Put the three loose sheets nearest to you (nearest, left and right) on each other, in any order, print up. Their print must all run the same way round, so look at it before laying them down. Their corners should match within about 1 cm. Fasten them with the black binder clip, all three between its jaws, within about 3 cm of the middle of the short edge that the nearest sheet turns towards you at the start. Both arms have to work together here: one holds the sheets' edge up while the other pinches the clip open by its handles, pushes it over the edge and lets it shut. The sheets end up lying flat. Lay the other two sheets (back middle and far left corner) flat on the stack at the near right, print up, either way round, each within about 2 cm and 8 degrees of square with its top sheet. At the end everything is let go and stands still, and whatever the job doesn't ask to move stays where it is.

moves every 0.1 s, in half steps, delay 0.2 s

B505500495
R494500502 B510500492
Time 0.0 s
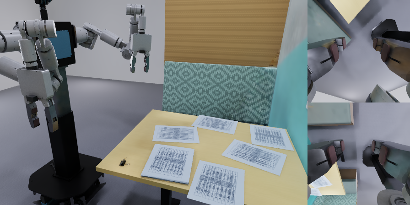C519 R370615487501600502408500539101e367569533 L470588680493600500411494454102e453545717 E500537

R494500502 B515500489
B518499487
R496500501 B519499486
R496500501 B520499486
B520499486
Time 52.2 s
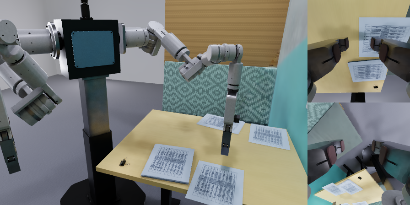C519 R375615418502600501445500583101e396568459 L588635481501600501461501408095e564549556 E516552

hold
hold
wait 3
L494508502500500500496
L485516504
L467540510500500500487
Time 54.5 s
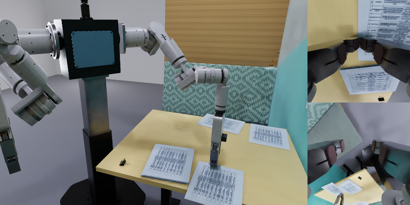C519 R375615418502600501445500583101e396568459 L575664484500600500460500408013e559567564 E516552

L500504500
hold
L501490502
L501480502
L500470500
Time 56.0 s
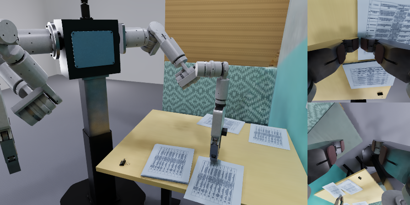C519 R375615418502600501445500583101e396568459 L575655484500600500459500409015e561564564 E516552

L534472542
L532472544
L540468560
L548466577
L554474597
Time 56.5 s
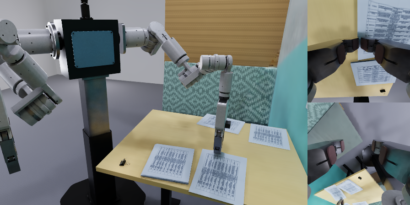C519 R375615418502600501445500583101e396568459 L582648495500600500459500409015e567564573 E516552

L556482609
L552492620
L545496625497500500500
L535498631
L529500633497498502500
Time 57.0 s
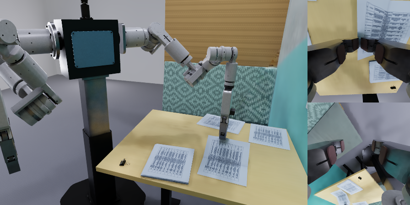C519 R375615418502600501445500583101e396568459 L596643527500600499459499409015e573566600 E516552

L520500632494498502500
L517500634494498502500e473520626
L506500636494512502500e446550586
L496502633492522503500
Re501502492 L484500628491538507500e408612448
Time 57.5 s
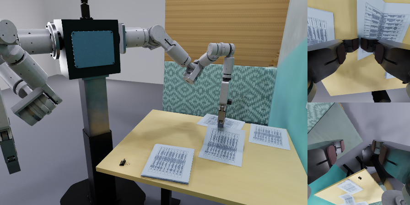C519 R375615418502600501445500583101e396568459 L601643563498600494453494412015e568573625 E516552

Re500508487 L475502617489554509500e452560500
R501508494 L479504606491562507500
L484500615495566507500
L481500612497568505500
L479500609498568504500
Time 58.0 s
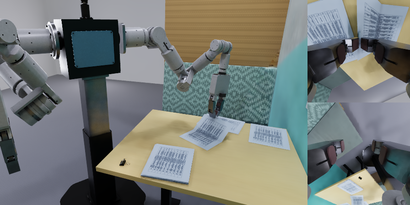C519 R375615418502600501445500584101e396568459 L596643589487599490417484447016e556584632 E516552

L478500604501566504500e491482556
L480500603502566503500e487486551
L484500589501558502500
L488502578502548499500
L504502560502538496500
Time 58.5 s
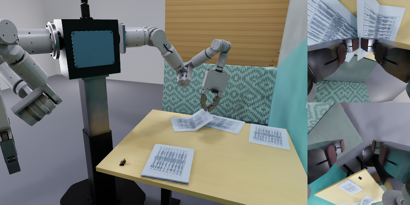C519 R375615418502600501445500583101e396568459 L591643616480598500402480506015e554578648 E516552

L517502548501530494500
L548502518498536491500
L571502493496540488500
L590500465496538488500e535472490
L602502448496536488500e550466479
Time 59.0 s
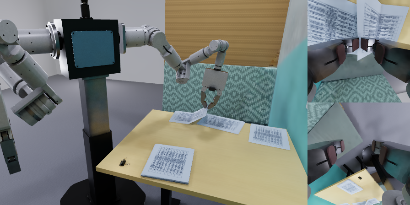C519 R375615418502600501445500583101e396568459 L600643623489599503409488541015e554573655 E516552

L609508435494520489500
L607514436495506491500
L603524440497502492500
L597532442
L574528455499500498500
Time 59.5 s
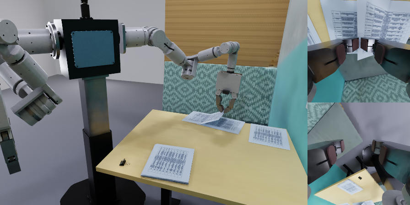C519 R375615418502600501445500583101e396568459 L629648606498600500417498555015e566563648 E516552

L556522468e529484462
L543520474
L537514476499500498500
L518508488
L505502496
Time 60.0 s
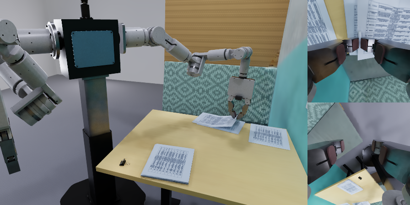C519 R375615418502600501445500584101e396568459 L642652598500600500417500556015e574558640 E516552

hold
hold
L508508497
L514516492
L520524487
L525530480
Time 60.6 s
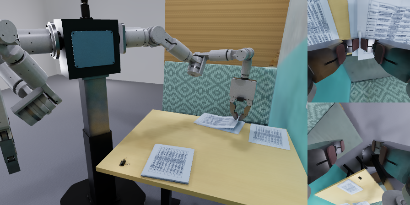C519 R375615418502600501445500584101e396568459 L644654597500600500417500556015e576557637 E516552

L522524483
L517518486
L509510493
L502502496
hold
